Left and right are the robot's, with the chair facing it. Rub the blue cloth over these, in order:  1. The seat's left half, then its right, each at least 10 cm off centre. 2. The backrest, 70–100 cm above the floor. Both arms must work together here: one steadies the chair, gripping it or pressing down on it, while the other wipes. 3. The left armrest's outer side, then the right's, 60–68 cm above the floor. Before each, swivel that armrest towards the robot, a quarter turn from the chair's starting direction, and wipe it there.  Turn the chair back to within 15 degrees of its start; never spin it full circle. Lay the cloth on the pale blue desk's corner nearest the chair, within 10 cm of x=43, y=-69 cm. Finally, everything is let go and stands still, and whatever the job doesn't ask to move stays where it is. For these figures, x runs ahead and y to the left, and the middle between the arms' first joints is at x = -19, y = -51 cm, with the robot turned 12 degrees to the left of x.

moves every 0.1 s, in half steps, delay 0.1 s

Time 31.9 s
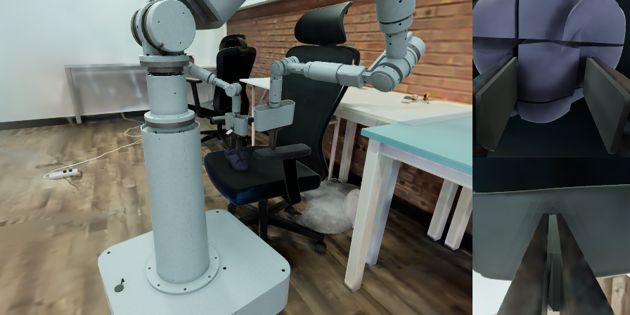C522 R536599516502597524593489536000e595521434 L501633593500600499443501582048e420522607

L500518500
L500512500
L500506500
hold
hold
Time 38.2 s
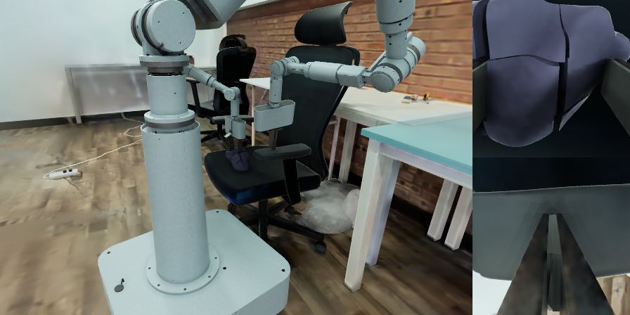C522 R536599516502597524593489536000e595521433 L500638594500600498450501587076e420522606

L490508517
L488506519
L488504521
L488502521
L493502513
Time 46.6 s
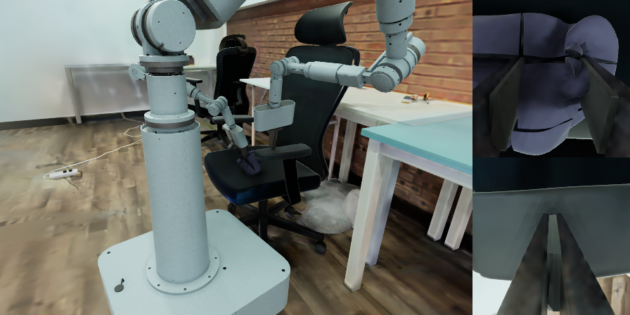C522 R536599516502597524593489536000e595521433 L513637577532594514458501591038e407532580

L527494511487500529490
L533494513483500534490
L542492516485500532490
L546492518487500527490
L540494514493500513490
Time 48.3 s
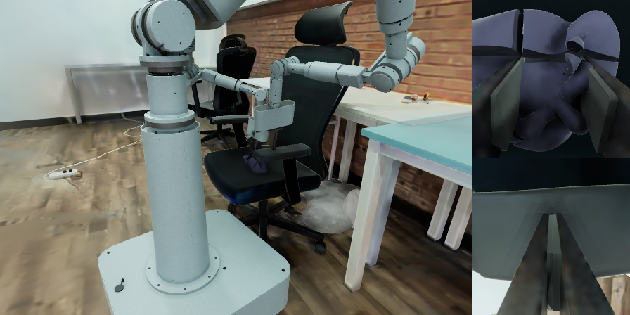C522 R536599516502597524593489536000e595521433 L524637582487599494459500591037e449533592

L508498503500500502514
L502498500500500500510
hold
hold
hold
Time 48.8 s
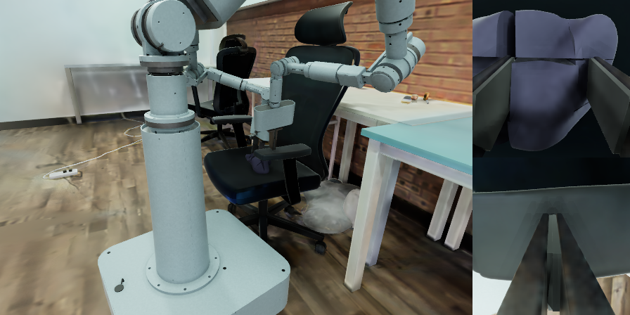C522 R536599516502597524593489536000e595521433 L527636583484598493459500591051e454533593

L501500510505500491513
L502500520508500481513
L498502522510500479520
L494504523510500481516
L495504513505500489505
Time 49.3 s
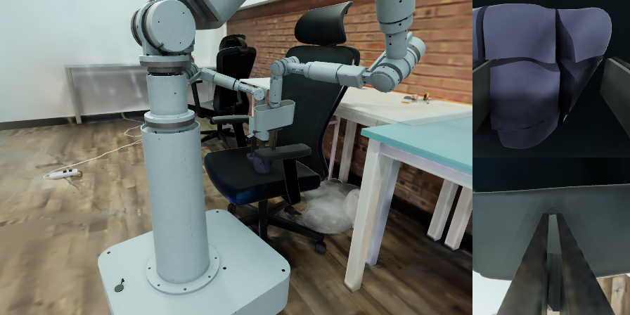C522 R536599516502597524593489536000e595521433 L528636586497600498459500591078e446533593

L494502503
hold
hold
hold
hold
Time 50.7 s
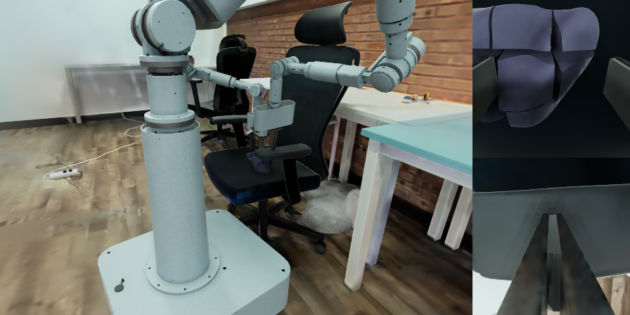C522 R536599516502597524593489536000e595521433 L527630587500600500459500591080e442532595

L513478505
L506490503
L504496502
hold
hold
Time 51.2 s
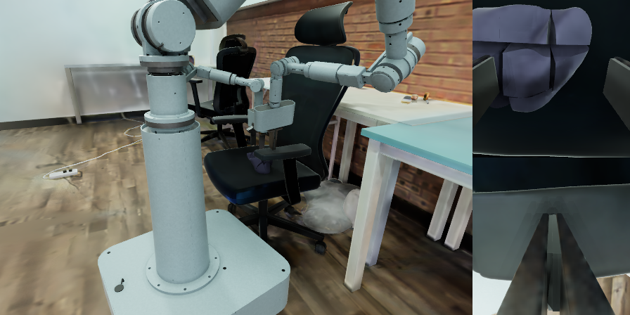C522 R536599516502597524593489536000e595521433 L528627587500600499459500591080e442532596

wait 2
L512506499498504500500
L522510498498508500500
L516518498
L506526499
L500534500
L500536500
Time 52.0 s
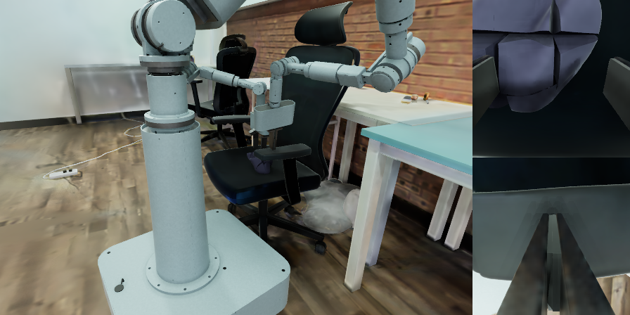C522 R536599516502597524593489536000e595521433 L531631588500600499462501592080e445532596

L498532500
L498528500
L497522508e507494511
L493516515e504490518
L490508523
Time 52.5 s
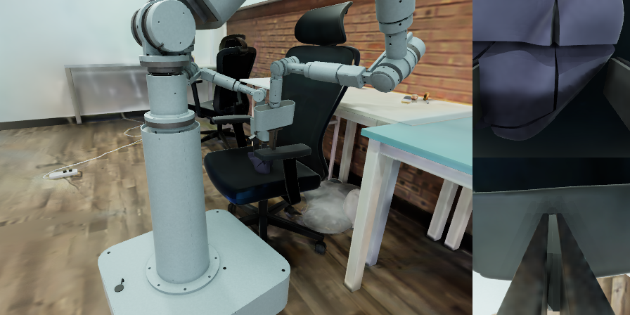C522 R536599516502597524593489536000e595521433 L531638588500600498462502593080e447532595

L488504525
L487502527
L487502529
L487502529
L489500529e499484528
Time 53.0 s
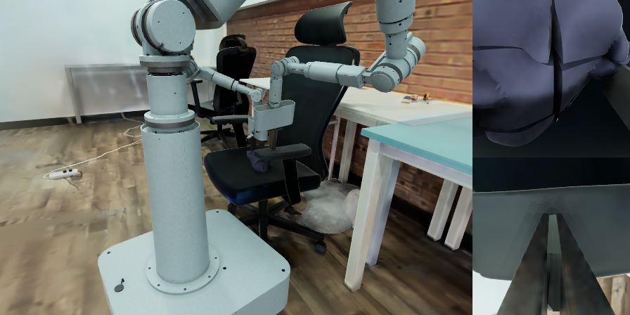C522 R536599516502597524593489536000e595521433 L528639594500600498462502593080e445530599

L492500517e502486522
L497500508
hold
hold
hold
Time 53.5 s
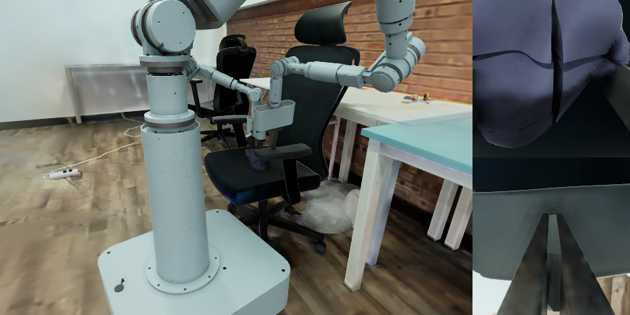C522 R536599516502597524593489536000e595521433 L527639598500600499462501593080e444528602

hold
L500480500
L500460500
L502452500
L502450500
L506458495485500495484
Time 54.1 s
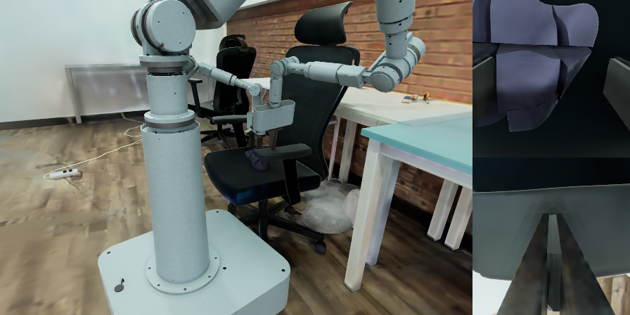C522 R536599516502597524593489536000e595521433 L526632598499600499462501593080e442526605

L509466489471500489484
L509480489462500484479
L507492485456500482483e479460548
L505502489462498486491e492462545
L504504496471498489500
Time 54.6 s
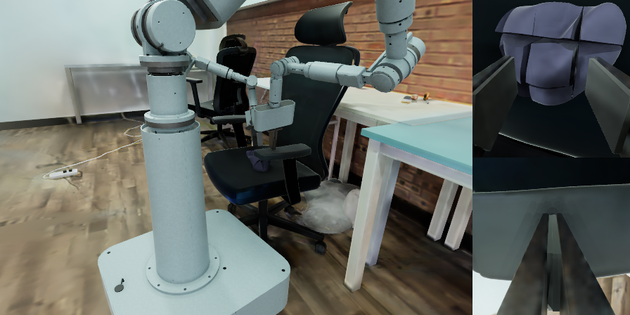C522 R536599516502597524593489536000e595521433 L529626593512594468465534587050e438519614

L504502496483498494500
L489498529e516454541
L495500511e494502499
Le489514489
Le491514489
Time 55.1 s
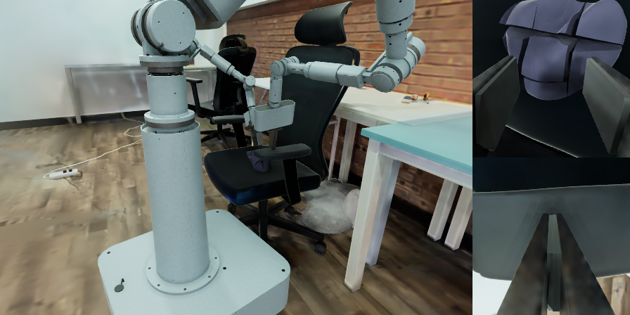C522 R536599516502597524593489536000e595521433 L530626594516590460465543583048e445505628

Le491514489
Le491512489
Le491514489
Le491512489
L505500485500512500500
L507498469504518500500
L508496483504512500500
L504498496
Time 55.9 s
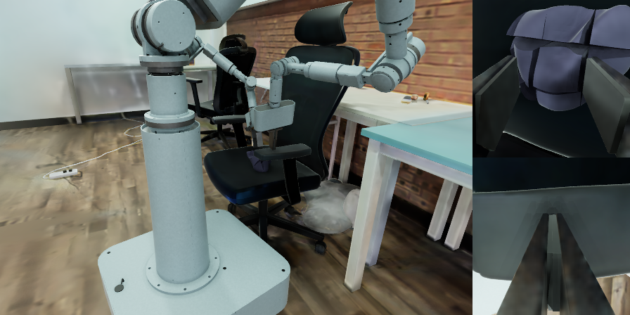C522 R536599516502597524593489536000e595521433 L530626589513591460471542586048e448503629

hold
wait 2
L506508495504502502500
L511516493508502503500
L511518491506502503500e501536472
L503518494504502502500e491538469
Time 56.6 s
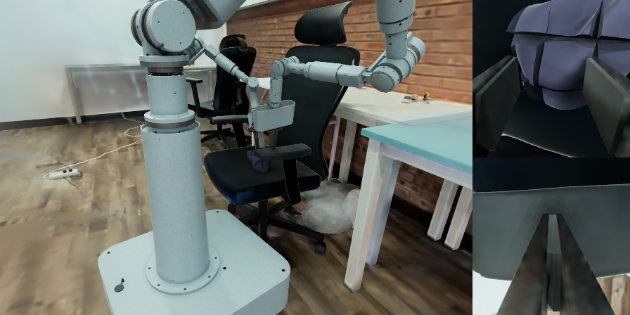C522 R536599516502597524593489536000e595521433 L532627588511592463473538588048e451505627

L499516494
L498514498
L498514502e485530473
L499512506e481536468
L496514502504498502500
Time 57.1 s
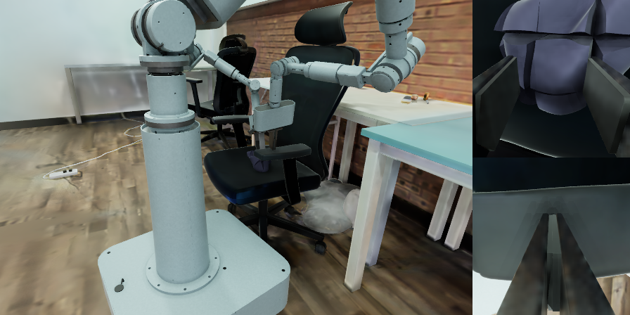C522 R536599516502597524593489536000e595521433 L532631589510593465473537589048e449512621

L498514504512498503500
L498508500508500503500e494520480
Le494516482
L502500496
hold
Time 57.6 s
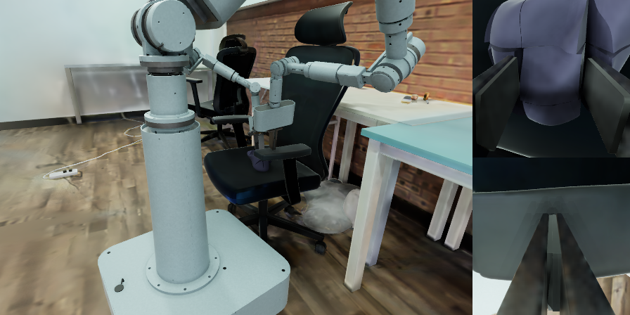C522 R536599516502597524593489536000e595521433 L532633590508595470471531591048e447517617

hold
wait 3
L500506500512500503500
L500510500527500507500
L500510496531502509500e503540453
L500510496531502509500e502550440
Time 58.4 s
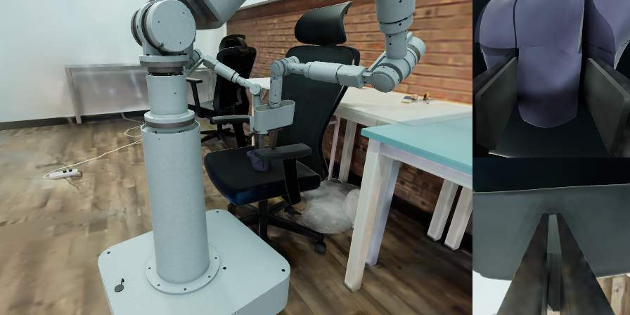C522 R536599516502597524593489536000e595521433 L532635591505598483471518594048e449518615

L499510488523500506500
L501506488517500504500
L500504496508500503500e501522468
L502502496e494516477
L498502496
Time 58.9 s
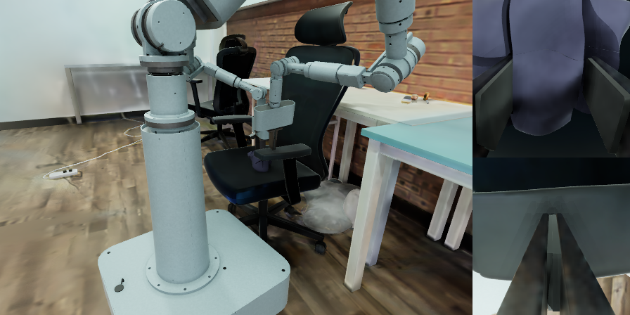C522 R536599516502597524593489536000e595521433 L532636590500600499471501596048e450526605

hold
hold
hold
L500500500500500500460
R500502500 L500500500500500500460
L500500500500500500464
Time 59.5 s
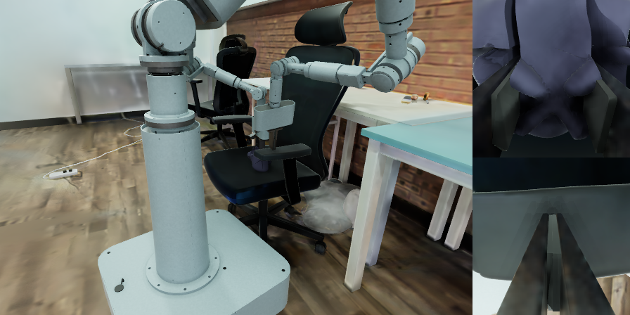C522 R536599516502597524593489536000e595521433 L532636590500600499471501596037e450527604

L500500500500500500464
L500500500500500500464
hold
R500502500 L500502500
R500502502 L500504500
R500504502
L500502500
hold
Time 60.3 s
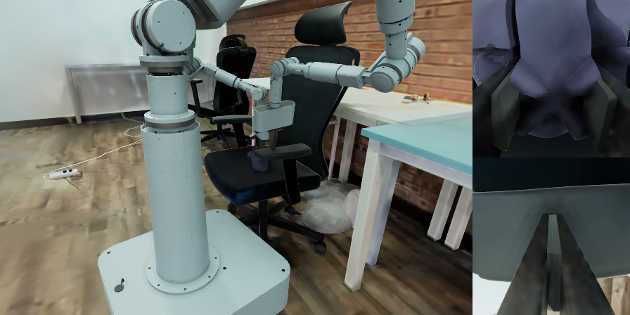C522 R537600516502597524593489536000e594521433 L532636590500600499471501596037e450527604

L500502500
R500502500 L500504500
L494498503
L486494505
R500502500 L469492509500482500490e456514482
L451492517500466500490e437518474
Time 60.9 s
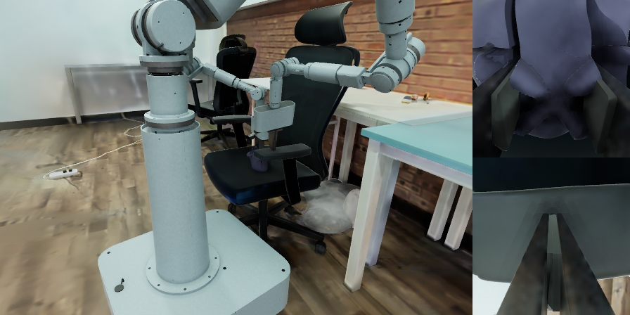C522 R537600516502597524593489536000e594521433 L530636590500600499468501595037e447527603

R500502500 L433498515500442500490
L423500518500422500490
R500502502 L417502518500418502490
L417502518500418502490
L419504516498418500490
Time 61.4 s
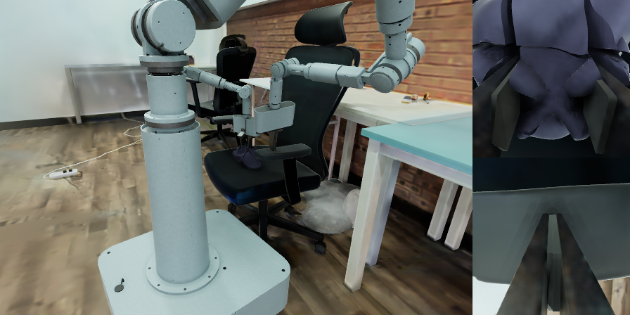C522 R537600516502597524593489536000e594521433 L512635595500600499418501558037e428531594

R500502500 L419504516498418500490
L419502518500416500490
L419502516500416500490
R500502500 L428504521500426500490e449498453
L438504528500436500490e462496465
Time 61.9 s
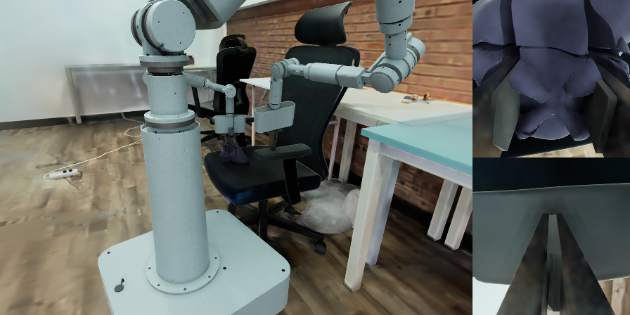C522 R537600516502597524593489536000e594521433 L492635601501600499401501484037e411532581

L476504543500464500490
L511506551498490500490
R500502502 L553504551
L581502544
L597500543
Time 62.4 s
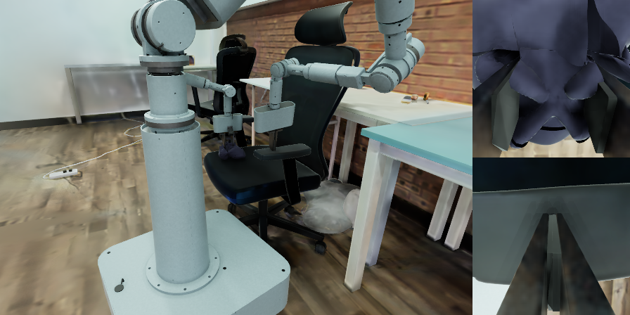C522 R537600516502597524593490536000e594521433 L492637612500600498408500462037e414533582

R502502500 L600500540
L600500540
L598500541
L596500539
L594500537
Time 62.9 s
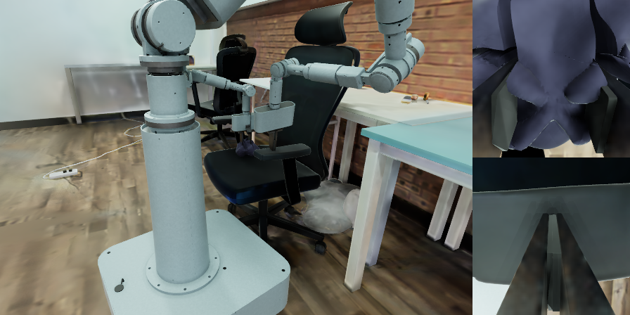C522 R537600516502597524593490536000e594521433 L516638622500600499408500462037e438534589

L569500527
L544500518
L519500508
L506500501
hold
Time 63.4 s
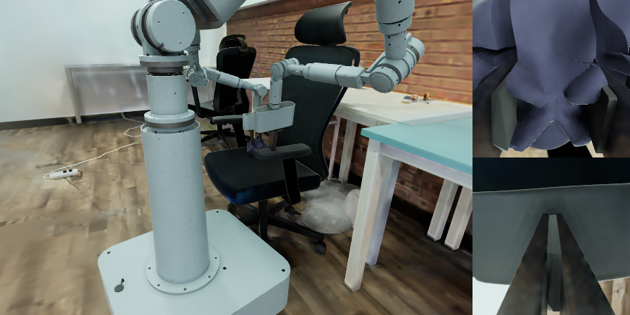C522 R537600516502597524593490536000e594521433 L529638627501600499408500462037e452532593

hold
L487500493
L473498489
L441500476
L416502466
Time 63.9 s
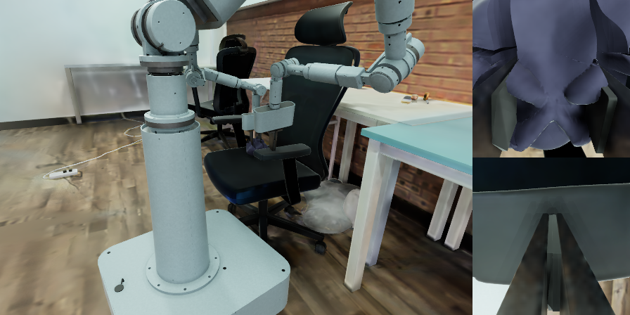C522 R537600516502597524593490536000e594521433 L526637625502600498407501462037e448533591

L400504460
L393502458
L393502456
L393504456
L405506453
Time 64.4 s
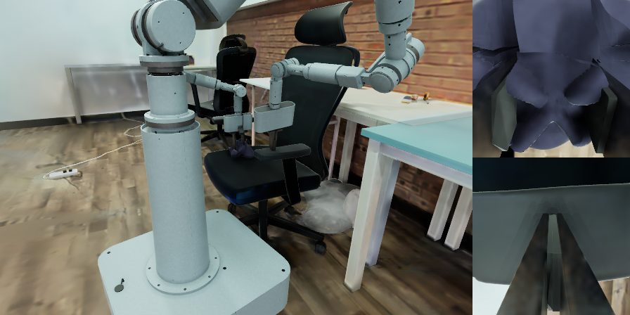C522 R537600516502597524593490536000e594521433 L502637615502600498407501462037e423535584

L419506448
L463506427
L503504409
L530504397
L538504398
